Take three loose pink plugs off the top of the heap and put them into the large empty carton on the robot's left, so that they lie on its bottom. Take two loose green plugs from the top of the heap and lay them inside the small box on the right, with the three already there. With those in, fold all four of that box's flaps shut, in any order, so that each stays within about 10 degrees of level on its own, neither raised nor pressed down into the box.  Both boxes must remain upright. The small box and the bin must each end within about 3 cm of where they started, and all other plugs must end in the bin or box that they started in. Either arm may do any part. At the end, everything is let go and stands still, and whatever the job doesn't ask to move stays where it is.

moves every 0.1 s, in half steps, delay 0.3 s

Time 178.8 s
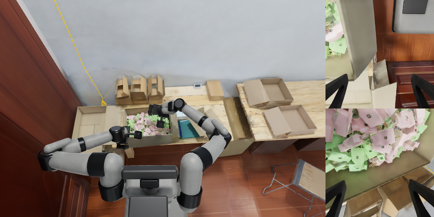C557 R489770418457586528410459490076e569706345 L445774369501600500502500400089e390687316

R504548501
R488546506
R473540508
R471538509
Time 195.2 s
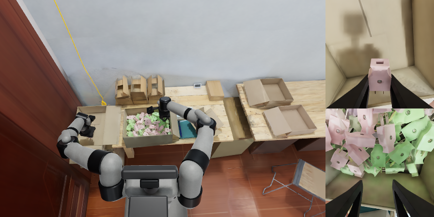C557 R504782413502599486491514599042e550695354 L378809391498600500598502482027e400703333

R498514499 L514540508
R497506500 L510532507
L512520504
L512510504
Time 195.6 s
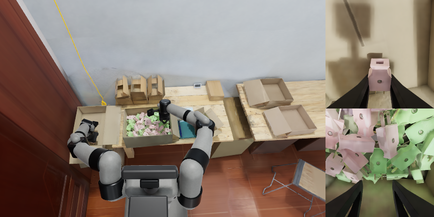C557 R504786412502599486491514599042e550698354 L378823391498600500598502481027e405713337

L508500506
L505498506
L505498506
L505498506
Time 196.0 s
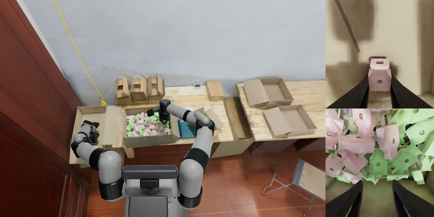C557 R504786413502599486491514599042e550698354 L379825391499600500598501481027e406715338

L505498506
L502500504
hold
hold
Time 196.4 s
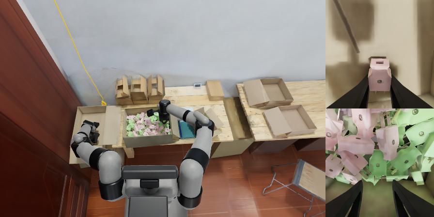C557 R504787413502599486491514599042e549698355 L379825391499600500598501481027e406715338

hold
hold
R504504501 L500500500500498500514
R510506500 L500500500500498500510
R510508500 L500500500498500499508
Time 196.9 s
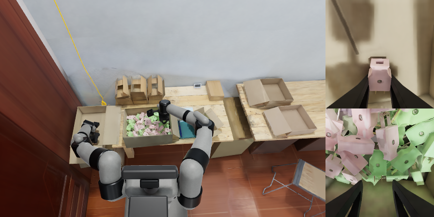C557 R504787413502599486491514599042e549698355 L380825391500600500598500481027e407715339

R507512497
R505522496 L502480501
R505532493 L502458501
R504534491 L498422503
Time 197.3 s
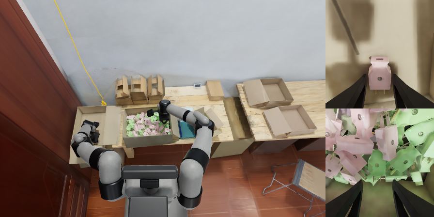C557 R504787413502599487490513599042e549698354 L380826391500600500598500481037e406715338

R500534490 L482396502
R501540488 L481370503
R500546486 L483354503
R502546477494502501500 L486380502
